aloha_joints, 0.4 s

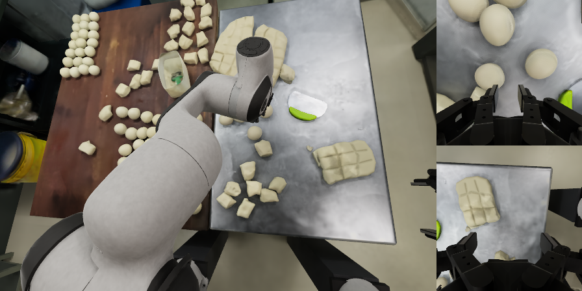R joints 1 -40 1 -153 1 114 44, 336 -293 319, 2 1 -100, -100 -3 -2, 85. L joints -18 39 -5 -90 -4 126 -114, 627 19 113, -8 -9 -99, 76 -65 -1, 28. Camera 368 54 763, 21 18 -96, 4 -98 -17
[-0.323, 0.673, -0.090, -1.574, -0.069, 2.196, -1.996, 0.33, 0.016, -0.706, 0.014, -2.670, 0.018, 1.982, 0.775, 1.00]

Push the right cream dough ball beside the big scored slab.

[-0.468, 0.836, -0.009, -1.348, -0.001, 2.178, -2.247, 0.33, 0.016, -0.706, 0.014, -2.670, 0.018, 1.982, 0.775, 1.00]
